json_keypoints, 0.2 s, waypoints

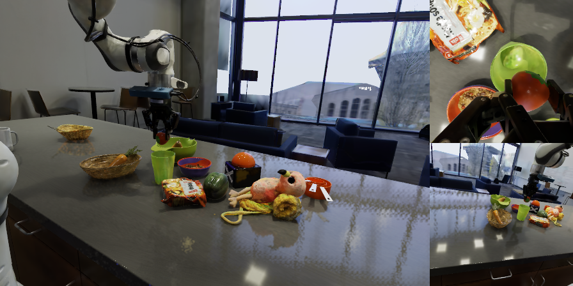R 571 65 175, 0 0 -100, -16 99 0, 44. Camera -123 -466 387, 88 41 -26, 43 -90 4
{"arm": {"points": [571.0, 64.9, 294.9, 576.3, 33.7, 174.8, 565.7, 97.2, 175.1]}}

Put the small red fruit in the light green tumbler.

{"arm": {"points": [574.3, 60.4, 254.0, 575.5, 48.7, 134.0, 571.4, 72.8, 134.1]}}
